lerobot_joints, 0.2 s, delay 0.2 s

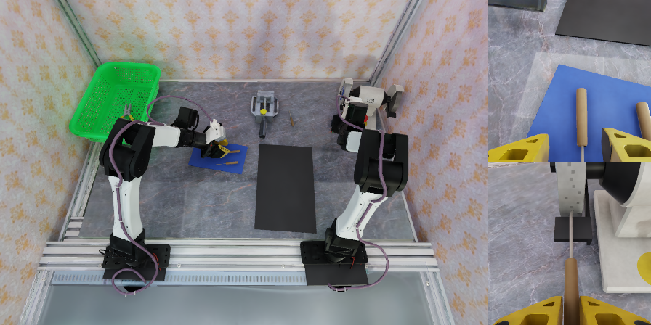R joints -12 105 51 19 0 0, 468 -405 84, 80 -18 -57, -22 -98 0, 8. L joints -16 122 69 -3 51 50, 385 34 36, 7 -84 -54, -100 -9 1, 30. Camera -187 -30 928, 49 0 -87, -2 -100 -1
{"right_j1.pos": -11.6, "right_j2.pos": 104.5, "right_j3.pos": 51.1, "right_j4.pos": 18.9, "right_j5.pos": 0.4, "right_j6.pos": 0.1, "right_grip.pos": 8, "left_j1.pos": -15.9, "left_j2.pos": 122.3, "left_j3.pos": 68.7, "left_j4.pos": -3.0, "left_j5.pos": 50.6, "left_j6.pos": 49.7, "left_grip.pos": 32}

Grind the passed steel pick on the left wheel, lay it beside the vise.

{"right_j1.pos": -3.0, "right_j2.pos": 97.5, "right_j3.pos": 41.7, "right_j4.pos": 21.9, "right_j5.pos": 3.1, "right_j6.pos": 1.9, "right_grip.pos": 0, "left_j1.pos": -15.9, "left_j2.pos": 122.3, "left_j3.pos": 68.7, "left_j4.pos": -3.0, "left_j5.pos": 50.6, "left_j6.pos": 49.7, "left_grip.pos": 32}
